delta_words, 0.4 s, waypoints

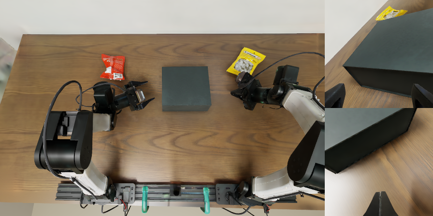R 276 693 309, -59 70 39, 55 -1 84, 0. L -68 681 317, 86 21 47, 37 38 -85, 66. Camera 794, -2 94 34, 100 2 0

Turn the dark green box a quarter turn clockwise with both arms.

R left 27 down 19 near 13 tipnear 2 tipright 2 L right 3 down 11 away 27 tipnear 7 ccw 1 tipleft 2 close 17
